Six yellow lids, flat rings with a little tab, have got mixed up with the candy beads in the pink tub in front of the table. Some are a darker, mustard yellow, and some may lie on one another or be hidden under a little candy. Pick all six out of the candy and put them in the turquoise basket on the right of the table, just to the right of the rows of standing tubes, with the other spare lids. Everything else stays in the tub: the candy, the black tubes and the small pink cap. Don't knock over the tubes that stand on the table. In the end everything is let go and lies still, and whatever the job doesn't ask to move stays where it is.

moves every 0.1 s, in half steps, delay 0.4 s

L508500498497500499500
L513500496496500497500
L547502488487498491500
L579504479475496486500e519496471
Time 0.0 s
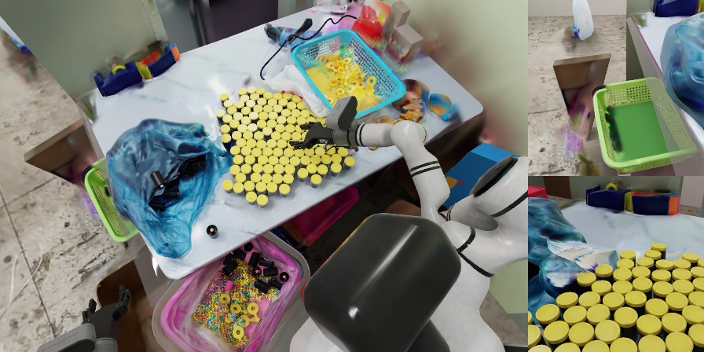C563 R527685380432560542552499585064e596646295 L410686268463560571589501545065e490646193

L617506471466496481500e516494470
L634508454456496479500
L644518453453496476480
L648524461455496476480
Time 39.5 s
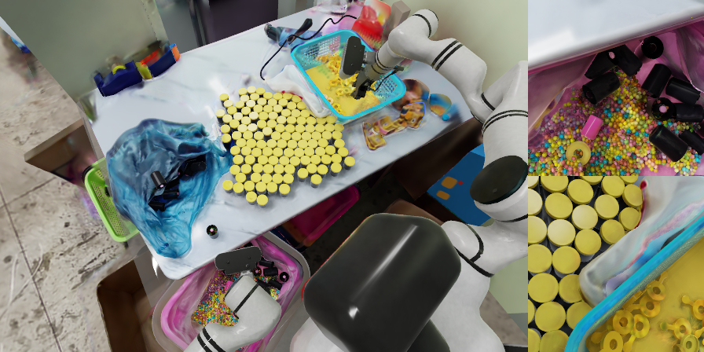C563 R569674408492595531525472593026e608603341 L494706274503598517600496504033e458628221

R439502416468514516500e480530496 L482480558518540491490e499492512
R457500441477510511500e485524496 L493486546513540491490
R436502411467512519500 L485488565517540489490
R419500386454524525500 L488494575522556489490
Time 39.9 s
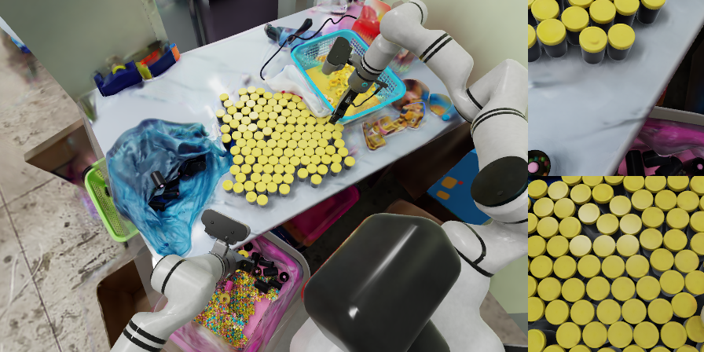C563 R551674384477597501542509590026e603605343 L487691294523592531587495451033e446615222

R401506357443524530500 L492496560515538490490
R402510356443524530500 L509494531507518492490
R402512356447524528500 L509498509503508496490
R401512357452522526500 L502498504
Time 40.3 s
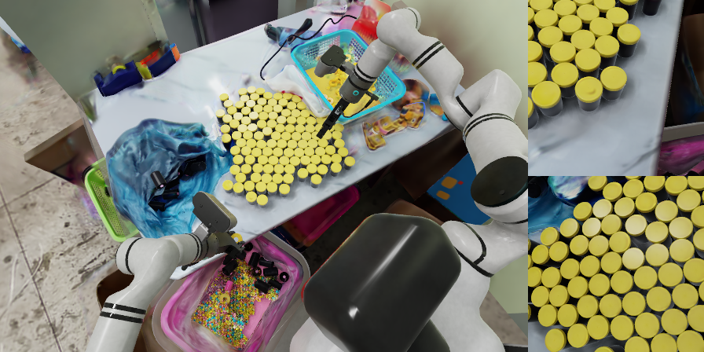C563 R538673366463591482551536578026e600612340 L483690306540586531562500421033e448614226

R402510361462518523500
R406510363469514519500
R423510384479508512500
R436508407486506507500e471546436
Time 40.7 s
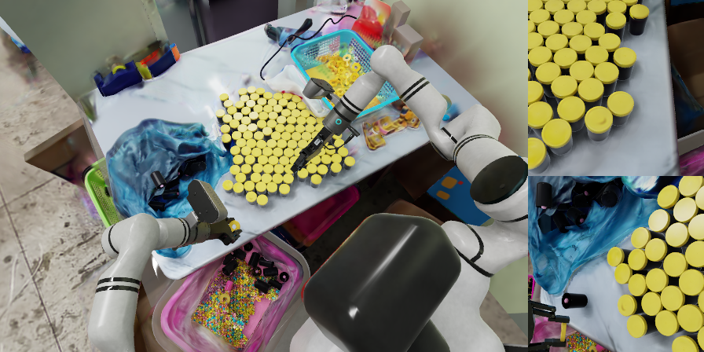C563 R519675338442571460552570549026e599626331 L484689310545584531555501417033e450613233

R460504446494504505500e478528460
R479502470
R494502492
R497500495
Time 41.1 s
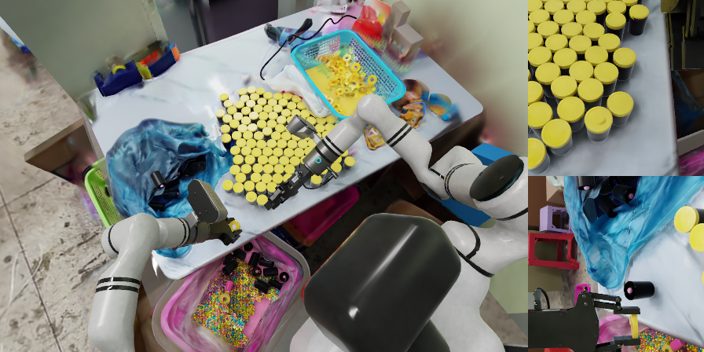C563 R502677314432558455548581532026e596638317 L484689310545584531555501417033e450613233

hold
hold
hold
hold
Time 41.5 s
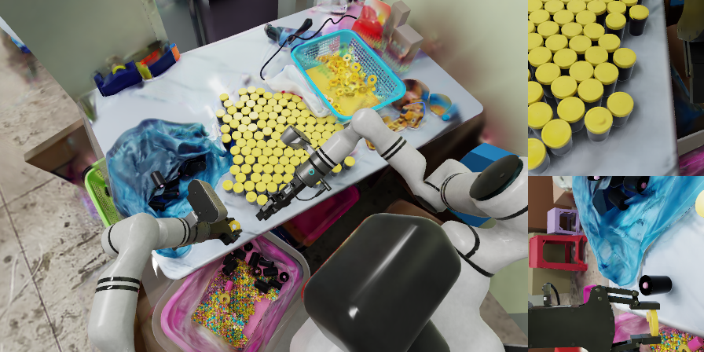C563 R501677312431557455548582532026e594640314 L484689310545584531555501417033e450613233

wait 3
R492504502
R485506505
R465518506
R449526505499498498500
R441530498
R441530493
R451532482
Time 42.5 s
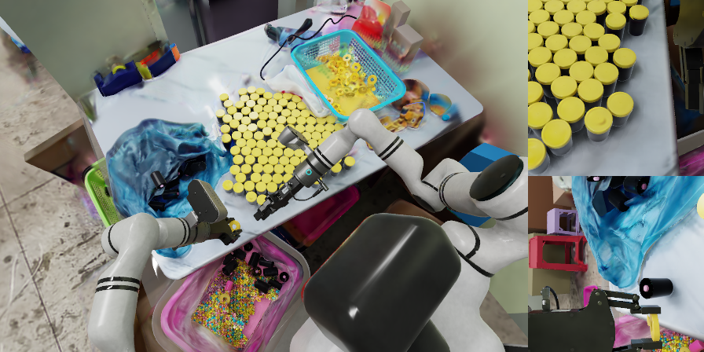C563 R497679313431557455548582532026e591640315 L484689310545584531555501417033e450613233

R459530476
R472522480e491498504
R483512488e501494511
R495504503500500500475
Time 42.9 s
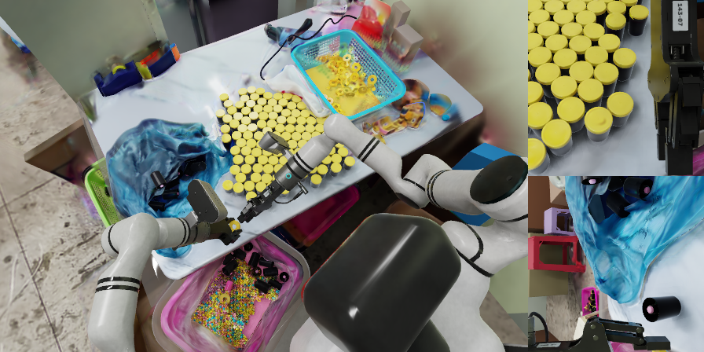C563 R485687311432558454548582532026e583640316 L484689310545584531555501417033e450613233

R500500504500500500475
R501500502500500500485
hold
L496496497500500500514
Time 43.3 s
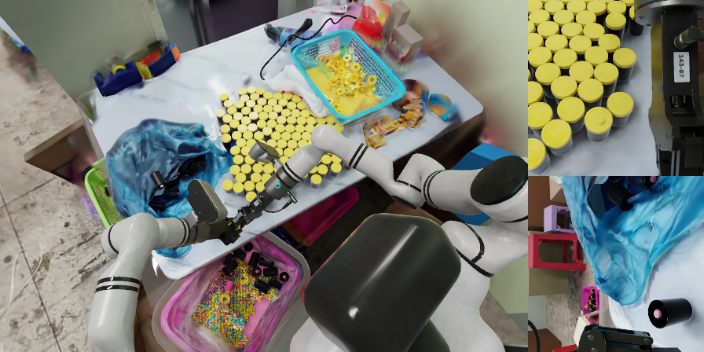C563 R482689309432557454548582532015e581640316 L484689310545584531555501417033e450613233

Re511492513 L494488496500500500513
R508494512e517488521 L487478491500500500510
R516488523 L483470488
R535472549504500498496 L482476478496494502500
